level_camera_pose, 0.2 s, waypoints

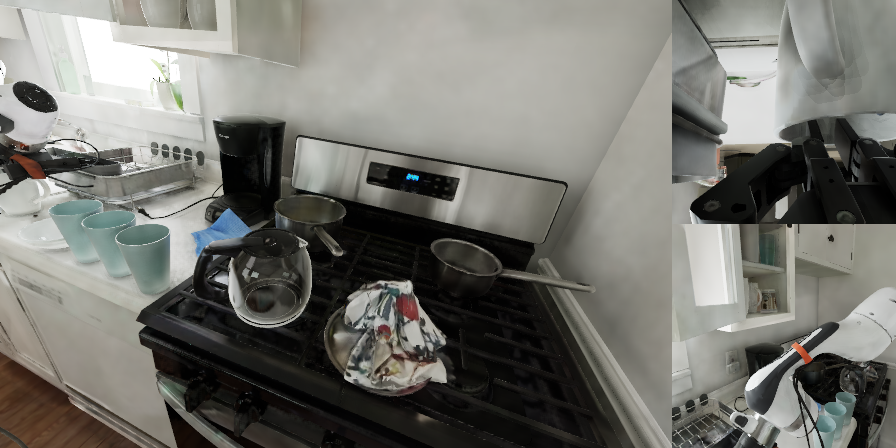R -888 295 758, -73 61 32, -41 -1 -91, 18. Camera 423, 5 44 90, 99 -11 0
R278574440427561532459499409018

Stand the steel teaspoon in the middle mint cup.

R279573439428561532459499409018
